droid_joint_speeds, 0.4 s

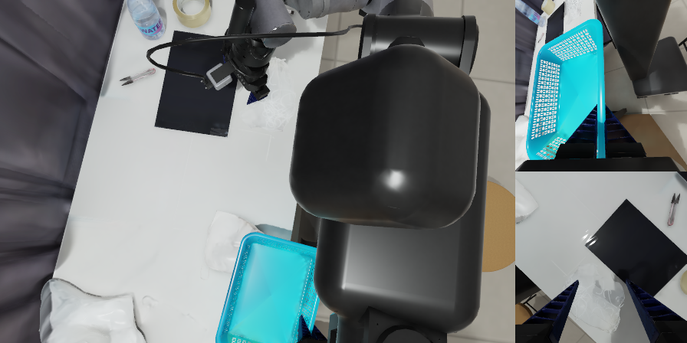R joints 4 -52 -2 -132 -57 87 -103, 272 -279 122, 25 25 -93, 69 -73 -1, 89. L joints 73 71 -1 -127 -39 -24 87, 38 253 102, 30 -63 -72, -89 9 -45, 12. Camera 173 74 1059, 2 -16 -99, -99 -14 0

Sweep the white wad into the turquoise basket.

[-0.65, 0.13, 0.67, 0.09, -0.04, 0.13, -0.39, 0.14, -0.16, -0.60, -0.40, 0.80, 0.03, -0.52, 0.77, 1.00]
